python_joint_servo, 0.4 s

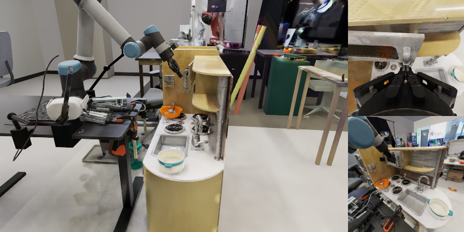R joints -181 -78 123 -170 -91 2, 591 121 347, 57 -3 -82, -5 -100 0, 1. Camera 719 -1146 601, -12 92 -37, 99 13 0
arm.servo_j([-3.154, -1.356, 2.147, -2.972, -1.591, 0.033])
arm.gripper.move(0.001)

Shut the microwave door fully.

arm.servo_j([-3.185, -1.306, 2.081, -2.957, -1.543, -0.034])
arm.gripper.move(0.000)
